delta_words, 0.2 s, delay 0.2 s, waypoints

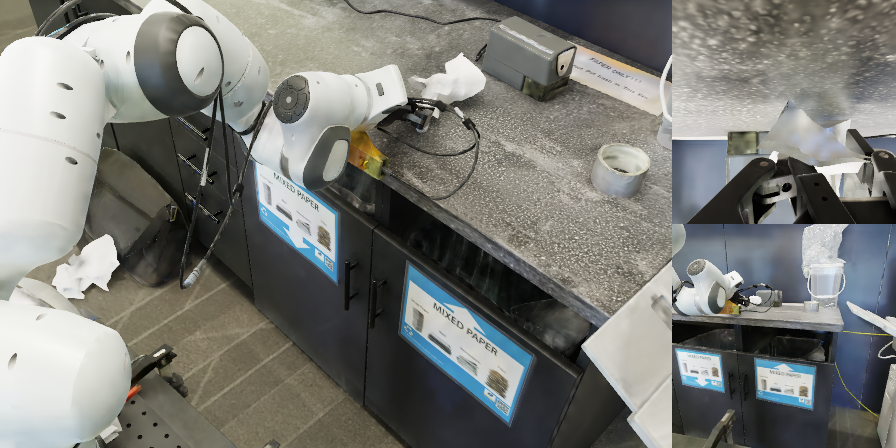R 154 721 1038, 64 47 61, -69 1 72, 34. Camera 752, 0 70 71, 100 0 0

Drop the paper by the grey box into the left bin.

R up 1 near 1 cw 1 close 34
